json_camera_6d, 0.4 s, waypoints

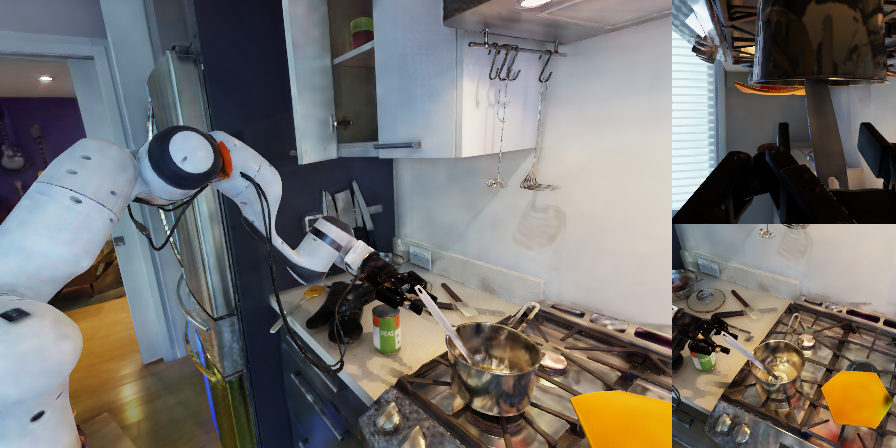R 199 179 728, 65 40 -64, 75 -20 63, 53. Camera 555, -7 -97 -24
{"arm": {"position": [0.199, 0.179, 0.728], "rotation": [-0.121, 0.894, 0.432, 0.746, -0.205, 0.633], "gripper": 0.053}}

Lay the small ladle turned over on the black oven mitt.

{"arm": {"position": [0.199, 0.179, 0.728], "rotation": [-0.118, 0.893, 0.435, 0.747, -0.209, 0.631], "gripper": 0.009}}
